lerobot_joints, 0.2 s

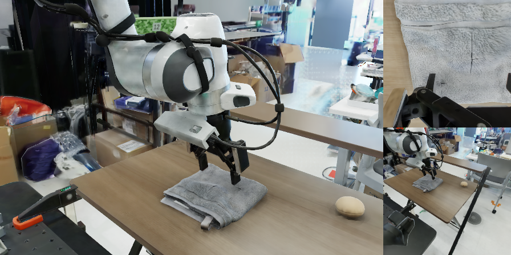R joints 13 46 -6 -110 5 168 4, 646 70 47, 19 -1 -98, 0 100 -1, 89. Camera 149 -350 400, 66 67 -35, 71 -70 0
{"j1.pos": 13.0, "j2.pos": 46.4, "j3.pos": -6.1, "j4.pos": -110.2, "j5.pos": 5.2, "j6.pos": 167.8, "j7.pos": 4.0, "grip.pos": 100}

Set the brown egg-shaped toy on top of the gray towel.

{"j1.pos": 8.3, "j2.pos": 42.3, "j3.pos": -5.2, "j4.pos": -111.2, "j5.pos": 4.6, "j6.pos": 164.9, "j7.pos": 0.6, "grip.pos": 100}
